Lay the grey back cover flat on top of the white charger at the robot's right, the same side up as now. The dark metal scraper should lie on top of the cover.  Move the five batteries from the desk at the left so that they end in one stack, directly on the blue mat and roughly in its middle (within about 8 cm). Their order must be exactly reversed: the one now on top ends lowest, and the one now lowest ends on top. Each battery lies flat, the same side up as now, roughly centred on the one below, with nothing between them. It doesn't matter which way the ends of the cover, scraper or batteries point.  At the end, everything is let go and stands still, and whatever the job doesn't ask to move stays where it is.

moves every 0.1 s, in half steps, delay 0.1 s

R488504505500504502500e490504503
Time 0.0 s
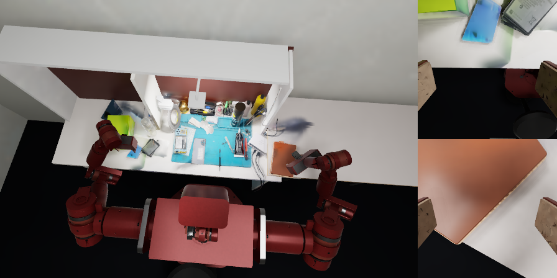C571 R614775314502596526583484553074e637764264 L403776330497600497600502491074e374757298

R456512520503510506500e465514515
R419518536507518511500e436522524
R388518546510526517500e412528530
R368514546510528519500e396524532
R361504541510526519500e392520528
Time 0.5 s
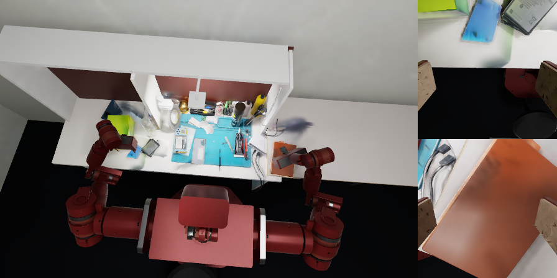C571 R596779323498595532593490535074e624768268 L403776330497600497600502491074e374757298

R371496534512524517500e400512523
R396492524509518513500e419508513
R435492512505510510500e448502507
R472496503e480502502
R494500499
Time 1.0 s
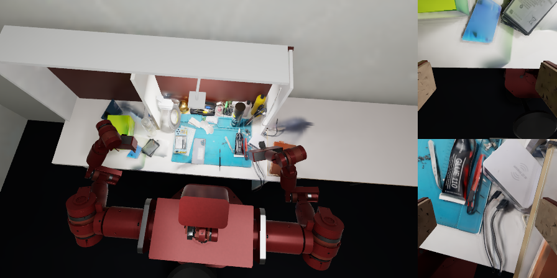C571 R570778330493591540598500517074e603771273 L403776330497600497600502491074e374757298

hold
hold
R496502500
R496502500
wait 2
R492502501e496498502
R471506509496498502500e489496509
R443510515493496507500e478492518
R417516520491494509500e470488525
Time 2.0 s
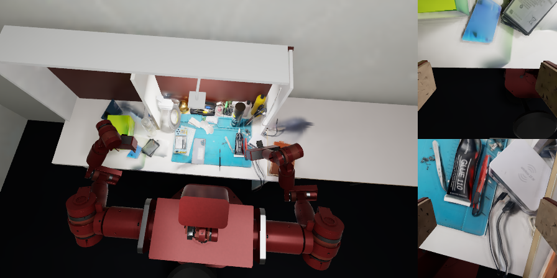C571 R566779331491592538598502518074e601770274 L403776330497600497600502491074e374757298

R397522519487492511500e461484530
R381526517485494509500e453478534
R371530512485496507500e447472537
R368536504482496506500e445468537
R371542498482500502500e441464538
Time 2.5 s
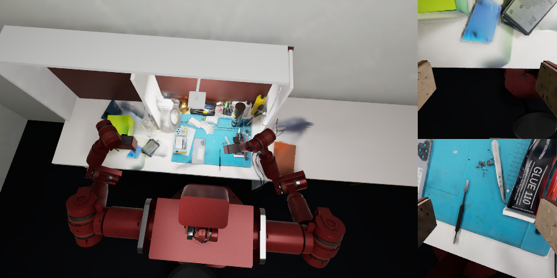C571 R535787335481595524597514521074e589764283 L403776330497600497600502491074e374757298

R383548497484504495500e441460536
R399552495485506493500e441458534
R415552496489512491500e444458527
R434550502493516489500e446458523
R453548508497516486500e451460519
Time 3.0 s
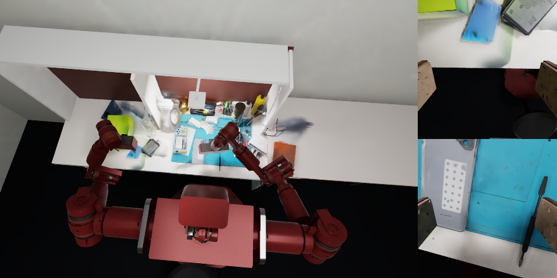C571 R506802335489599511599510509074e573753292 L403776330497600497600502491074e374757298

R469542515499518488500e457462516
R482532520501518490500e465468511
R492526521503516490500e471474509
R496516518505512493500e478480506
R497508510504506498500e490490503
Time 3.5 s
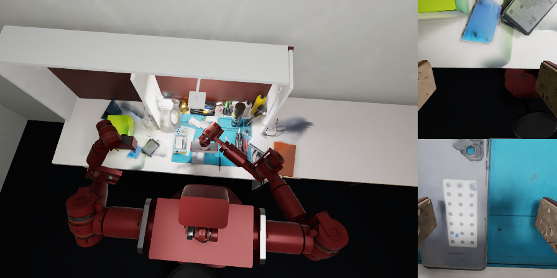C571 R501810339500599513600501494074e564745295 L403776330497600497600502491074e374757298

R500504504e496496500
hold
hold
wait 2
R492500501498500504490
R484498499497500508490
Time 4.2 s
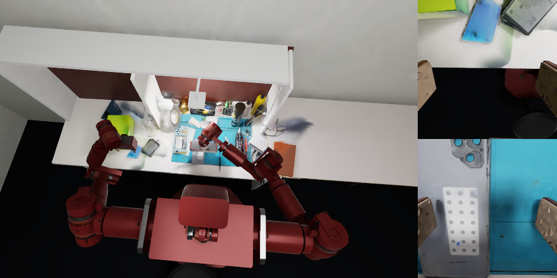C571 R501811340500599514600501492071e563745295 L403776330497600497600502491074e374757298

R478498500497498512482
R472500501497498516483e494520482
R484500501497500510495e490518479
R484502499495500511483
R476500500495500514483
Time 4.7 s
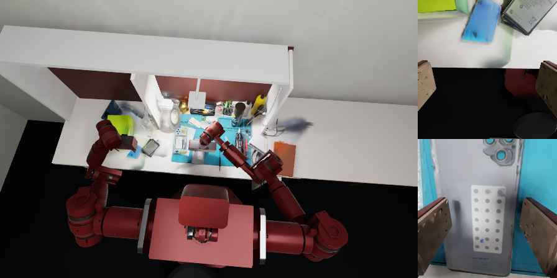C571 R495811340489599511599512493044e562747293 L403776330497600497600502491074e374757298

R482500500499500510495
R484500499499500510486
R480500502497500512487
R482500502497498510500
R484502499497498510490
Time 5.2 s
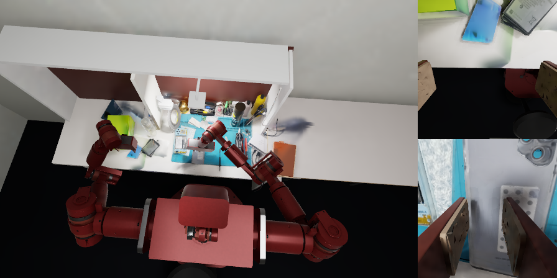C571 R489810340478597509597523493023e563748292 L403776330497600497600502491074e374757298

R484502499497500510490
R486502501497500508500e493508489
R488502501499500508500e493506489
R494502499
R492500499498500504494
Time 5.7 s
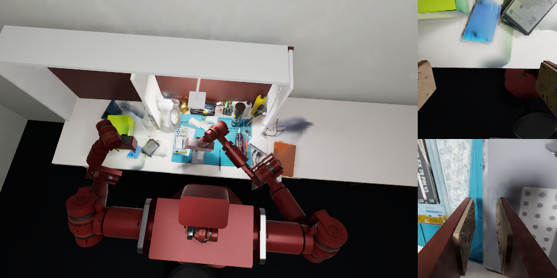C571 R486811341470595507595531493014e562749290 L403776330497600497600502491074e374757298

R490500501499500506494
R492500501
R492502499498500504500
R492502501499500506500
R492500501
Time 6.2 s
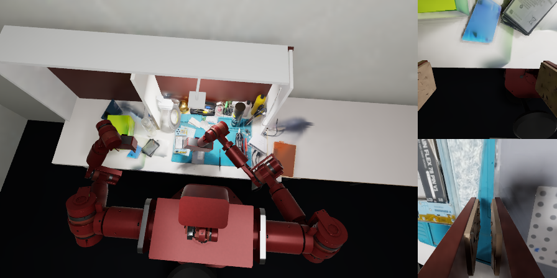C571 R483811341466594506593535493007e562750290 L403776330497600497600502491074e374757298

R494500501498500504500
R496500500
R498502500500500502494
R496504500500500502494
R496504498
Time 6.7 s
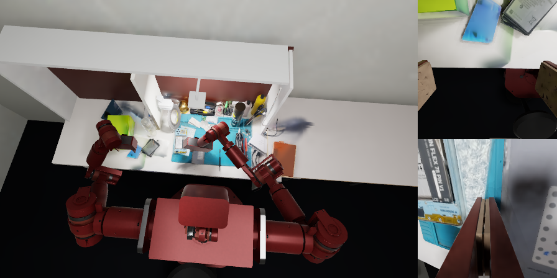C571 R482811341463593505592538492000e562750289 L403776330497600497600502491074e374757298

R498502500
R498504500498500502500
R496504500
R496502500500500502500
R496502500
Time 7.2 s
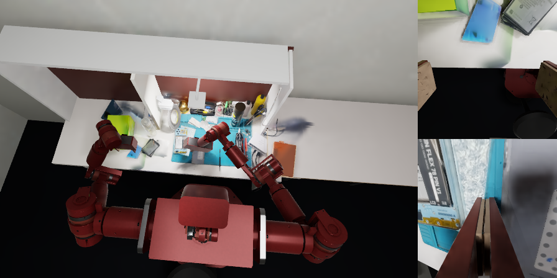C571 R482812341462592504592539492000e562750289 L403776330497600497600502491074e374757298

R498504500500498502500
R498504500
R498504500498500502500
hold
hold
